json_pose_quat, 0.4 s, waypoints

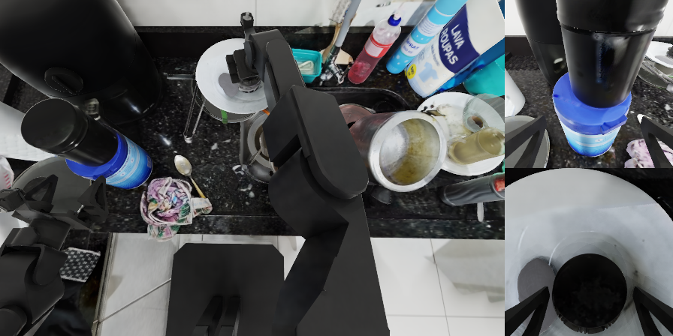R 710 -126 92, 38 23 -90, 33 -94 -10, 87. L 371 222 182, 94 -1 -34, -1 -100 1, 99. Camera 283 -146 624, 26 2 -97, 1 -100 -1
{"right": {"position": [0.710, -0.126, 0.092], "rotation": [0.084, -0.961, -0.153, -0.213], "gripper": 0.087}, "left": {"position": [0.371, 0.222, 0.182], "rotation": [0.006, 0.819, -0.003, 0.574], "gripper": 0.099}}

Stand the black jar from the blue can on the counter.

{"right": {"position": [0.694, -0.131, 0.126], "rotation": [0.088, -0.958, -0.163, -0.220], "gripper": 0.088}, "left": {"position": [0.353, 0.223, 0.193]}}
